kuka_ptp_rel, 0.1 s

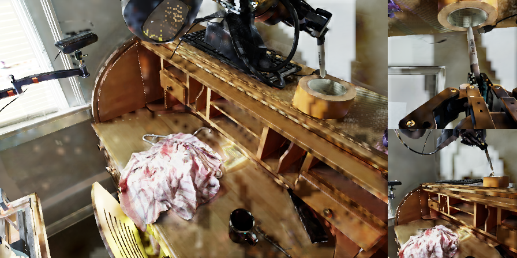R joints 19 -1 -36 -105 27 165 -31, 716 -228 600, 87 -14 -48, 16 99 0, 11. Camera 298 -472 730, 42 65 -63, 84 -55 0

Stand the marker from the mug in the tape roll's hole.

PTP_REL {A1 -0.07, A2 1.24, A3 0.09, A4 0.00, A5 3.50, A6 0.75, A7 -2.85}
GRIP(0.2)
